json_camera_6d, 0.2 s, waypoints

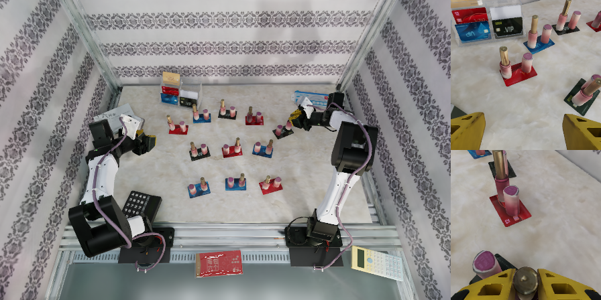R 287 -139 1072, -74 -14 66, 50 -77 40, 14. L -294 -57 932, 46 -36 81, 86 41 -31, 57. Camera 957, -2 -50 -87
{"right": {"position": [0.287, -0.139, 1.072], "rotation": [-0.451, -0.624, -0.638, 0.498, -0.769, 0.401], "gripper": 0.014}, "left": {"position": [-0.294, -0.057, 0.932], "rotation": [0.219, -0.839, -0.497, 0.861, 0.406, -0.307], "gripper": 0.057}}

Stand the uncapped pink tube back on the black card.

{"right": {"position": [0.286, -0.132, 1.080], "rotation": [-0.450, -0.642, -0.621, 0.506, -0.756, 0.415], "gripper": 0.000}, "left": {"position": [-0.298, -0.067, 0.916], "rotation": [0.240, -0.814, -0.529, 0.862, 0.429, -0.270], "gripper": 0.057}}
